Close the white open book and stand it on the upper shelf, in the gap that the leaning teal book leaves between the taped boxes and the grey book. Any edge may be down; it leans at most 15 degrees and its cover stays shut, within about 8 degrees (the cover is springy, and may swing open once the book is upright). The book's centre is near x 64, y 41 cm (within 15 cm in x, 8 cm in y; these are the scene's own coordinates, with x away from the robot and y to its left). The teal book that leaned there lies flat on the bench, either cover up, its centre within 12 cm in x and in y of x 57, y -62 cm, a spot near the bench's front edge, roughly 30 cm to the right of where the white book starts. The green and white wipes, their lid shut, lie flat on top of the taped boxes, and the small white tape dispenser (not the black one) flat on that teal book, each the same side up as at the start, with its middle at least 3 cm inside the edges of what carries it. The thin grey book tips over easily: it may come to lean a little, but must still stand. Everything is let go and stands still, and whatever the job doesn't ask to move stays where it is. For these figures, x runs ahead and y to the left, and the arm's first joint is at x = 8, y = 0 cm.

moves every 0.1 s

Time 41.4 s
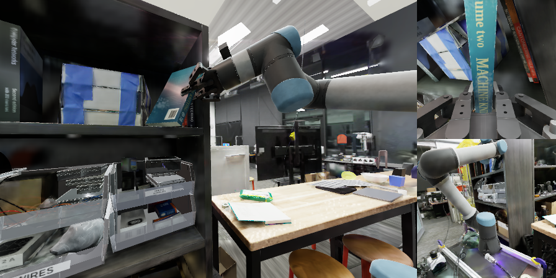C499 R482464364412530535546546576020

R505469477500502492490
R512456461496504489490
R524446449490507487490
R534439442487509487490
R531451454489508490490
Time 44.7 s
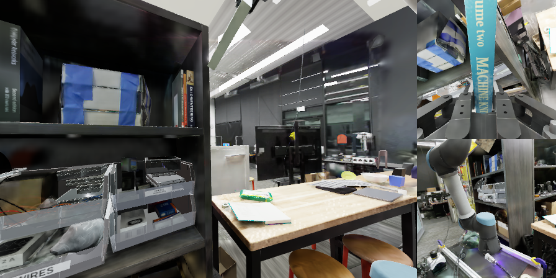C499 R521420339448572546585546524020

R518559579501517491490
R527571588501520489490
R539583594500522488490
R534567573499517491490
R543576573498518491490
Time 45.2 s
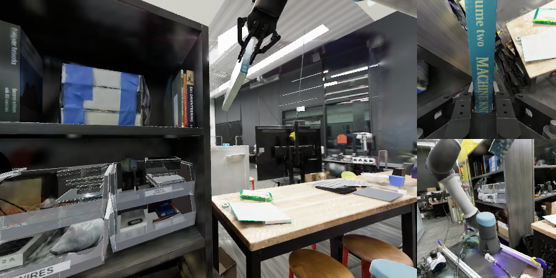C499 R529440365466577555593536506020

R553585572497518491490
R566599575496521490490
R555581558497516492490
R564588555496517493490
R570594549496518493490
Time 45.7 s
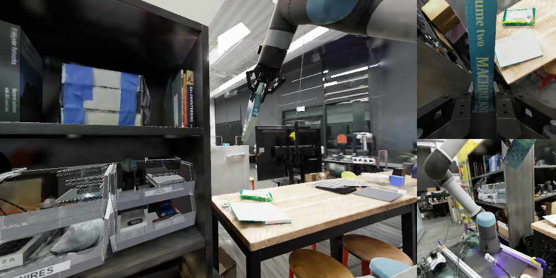C499 R545466385484581557595528487020

R556576536497514495490
R563584534496515495490
R566589529496515495490
R570594525495516496490
R570595520495516496490
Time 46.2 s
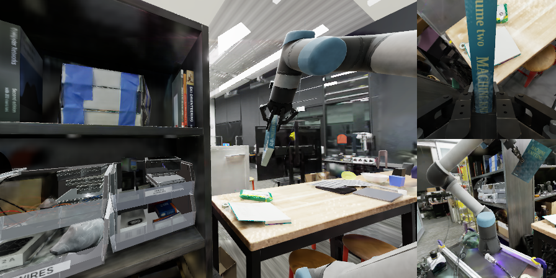C499 R565492396498584555593521470020

R564588514495514497490
R553574508496512497490
R539555504497508498490
R525535502498505499490
R514520500
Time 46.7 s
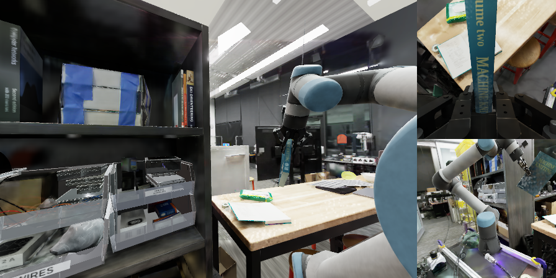C499 R580512399507586551590517459020

R507510500
R502505500
R501503500
R500502499
hold
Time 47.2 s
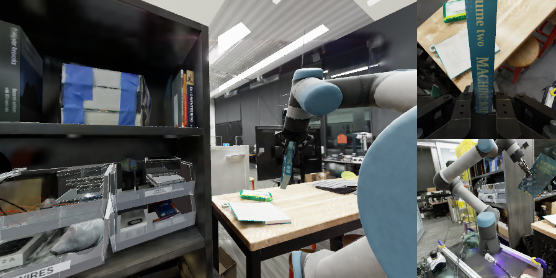C499 R581514399507586550589517458020

hold
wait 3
R500501502
R501504507497498501490
R503509515494496503490
R506515526490493506490
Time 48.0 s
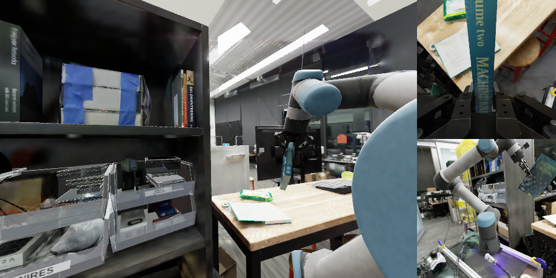C499 R582515400505587549590517459020

R510521536486490510490
R515526546483487514490
R521532555482485518490
R528537562482484523490
R536541569483483528490
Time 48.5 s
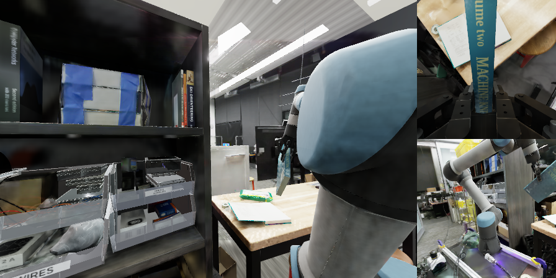C499 R586524414486593533592525468020

R545545573485484533490
R555548577489485538490
R567552579493488542490
R579555579499492545490
R565543561501496535490
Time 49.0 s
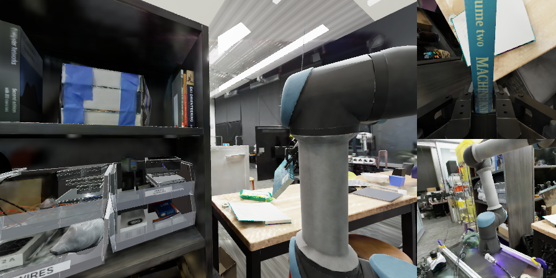C499 R602539437447583517580556477020

R575546559505500536490
R586551558508505537490
R603561559512510539490
R585550546510509531490
R596557543513514531490
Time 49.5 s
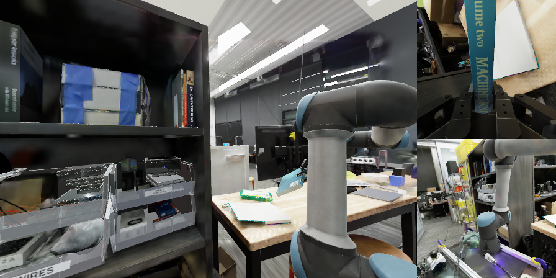C499 R627554454421556526552583480020

R605565537515518530490
R585553528512515523490
R596563525513519523490
R603572519514522522490
R583559514511519517490
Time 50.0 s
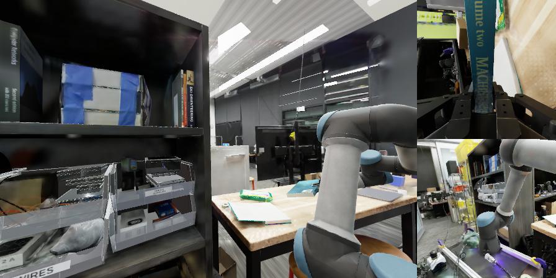C499 R655572463416529546526596486020

R590568509511522516490
R591573504511523515490
R594580499510525514490
R591582494509525513490
R581577491508524511490
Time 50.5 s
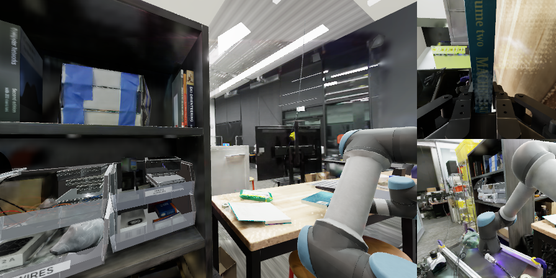C499 R683593464427511568508599493020

R566566490506520509490
R548550491504515506490
R531533494502510504490
R518520496501505502490
R509511498500503501490
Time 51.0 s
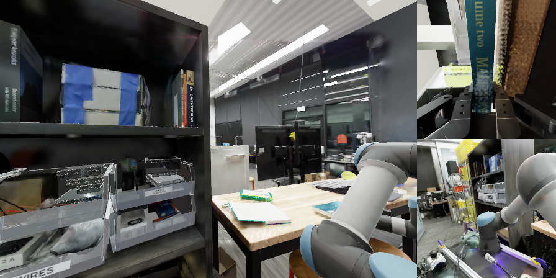C499 R696607462438504578502600497020

R504506500
R502504500
R501503500
R500503500
R499502500
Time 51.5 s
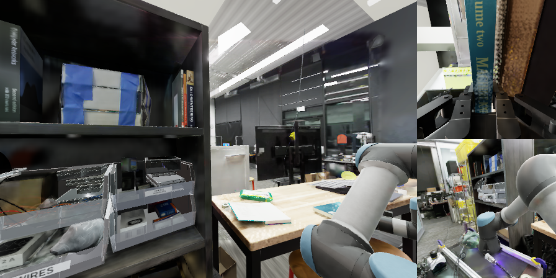C499 R697608462438504579502600497020

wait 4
R500501500
R500502500
R500503500
R500503500
R500503500
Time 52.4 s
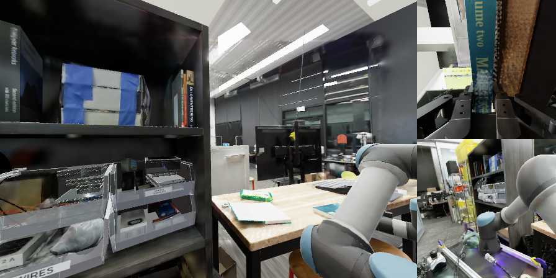C499 R697609462438503579501600497020

R500504500
R500504500
R500503500
R500503500
R500503500
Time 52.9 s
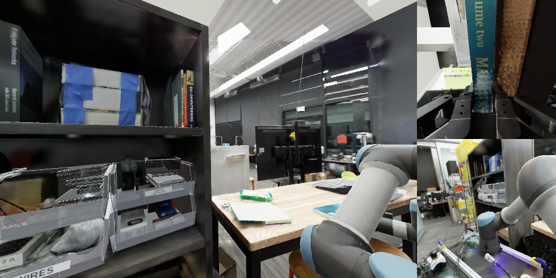C499 R697610462438503579501600497020

R500503500
R500503500
R500503500
R500503500
R500503500
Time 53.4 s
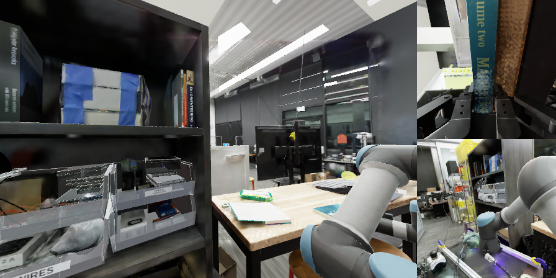C499 R697611462438503579501600497020

R500504500
R500500500
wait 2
R499498500
R499497500
R499496500
R499495501
R500494501
R500494501
R500494501500500500540
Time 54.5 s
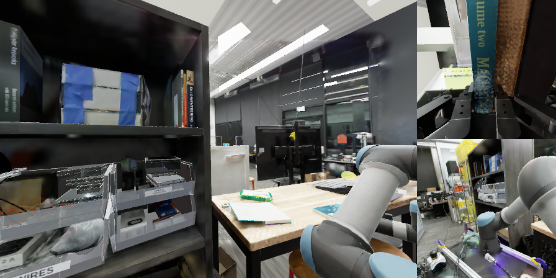C499 R697611462438503579501600496020

R500495501500500500540
R500495501500500500540
R500495500500500500540
R500496500500500499540
R501497500500500499540
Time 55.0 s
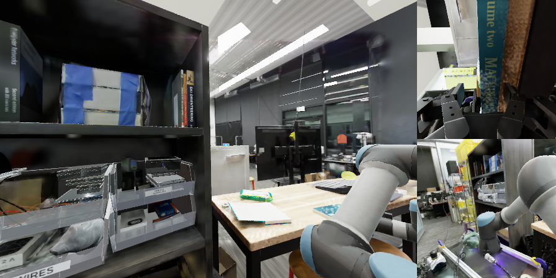C499 R697610462439503579501600496057

R500499500500500499531
R500500500500500500525
R500501500500500500522
R499502500500500500511
hold
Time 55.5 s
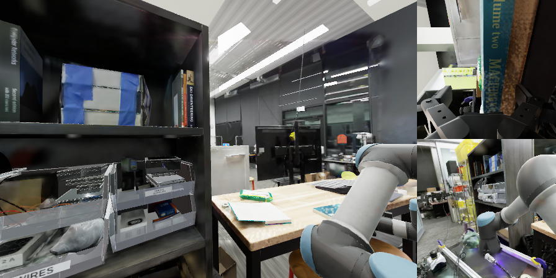C499 R697609462439504579502600496085

hold
hold
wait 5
R502500495
R504500489
R505500484
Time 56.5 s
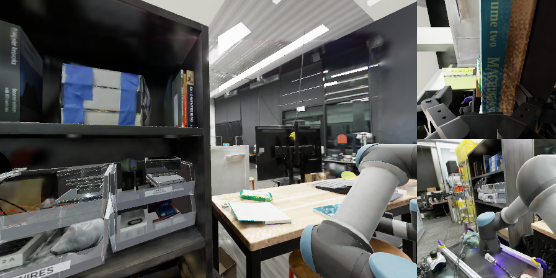C499 R697610461439504579502600496085

R507500481
R507500479
R508499478
R506487483
R504476488
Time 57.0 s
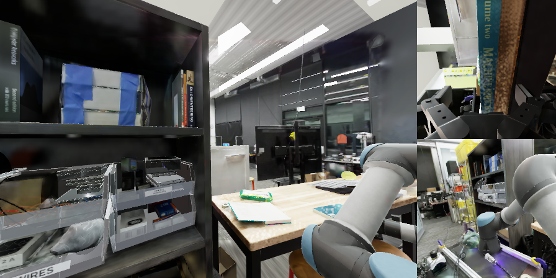C499 R699610456439504579501600496085

R503465492
R502458495
R500465502
R498475509
R496484514
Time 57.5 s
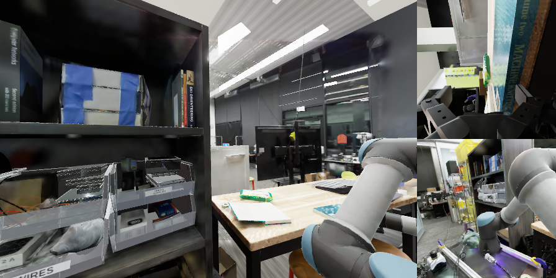C499 R699601455439504579501600496085

R495490519
R494493521
R494495522
R494496522
R494497523
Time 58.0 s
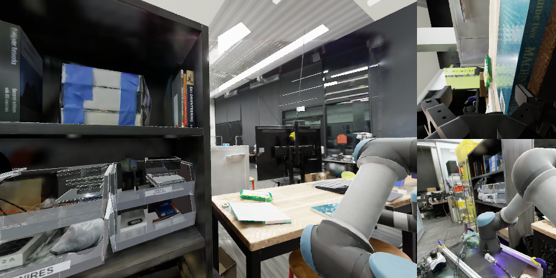C499 R697599461439504579501600496085

R494498523
R494499523
R496499517
R498500512
R501486503
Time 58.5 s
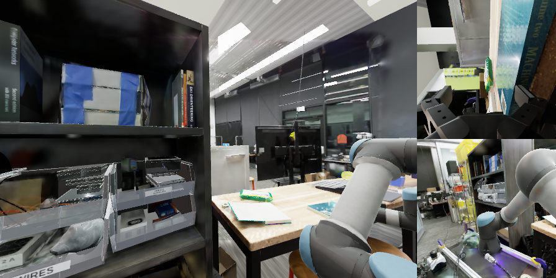C499 R695599467439504579501600496085

R503472496
R504455493499501499500
R504441492498502498500
R504431493496503496500
R503425495494504495500
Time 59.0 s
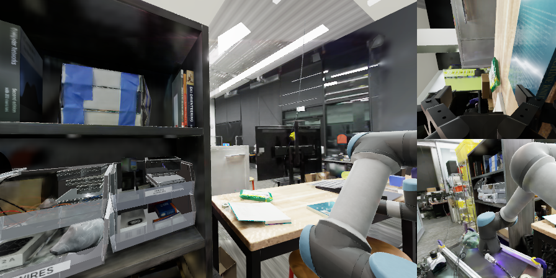C499 R696586465440506579502600494085

R502421497493505493500
R502419498492506493500
R501418498492506492500
R501418498492506492500
R501437498494505494500
